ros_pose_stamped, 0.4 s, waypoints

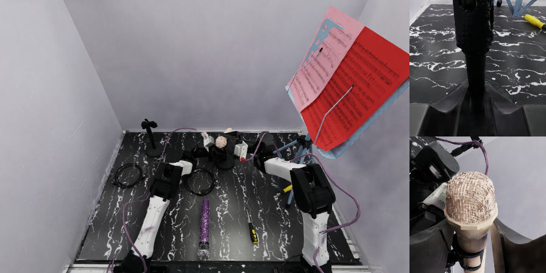R 489 -7 227, 14 99 6, 44 -12 89, 40. L 528 -34 76, 6 -99 10, -100 -6 1, 16. Camera -108 71 885, 69 0 -73, 0 -100 0
right_pose: {position: {x: 0.4892, y: -0.0067, z: 0.2269}, orientation: {x: -0.205, y: -0.654, z: -0.719, w: 0.119}}
right_gripper: {position: 0.0402}
left_pose: {position: {x: 0.5277, y: -0.0337, z: 0.0764}, orientation: {x: 0.490, y: -0.460, z: 0.537, w: 0.511}}
left_gripper: {position: 0.0164}

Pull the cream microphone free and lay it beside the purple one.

right_pose: {position: {x: 0.5290, y: -0.0242, z: 0.2410}, orientation: {x: -0.387, y: -0.515, z: -0.695, w: 0.319}}
right_gripper: {position: 0.0000}
left_pose: {position: {x: 0.5221, y: -0.0363, z: 0.0639}, orientation: {x: 0.485, y: -0.474, z: 0.527, w: 0.512}}
left_gripper: {position: 0.0000}
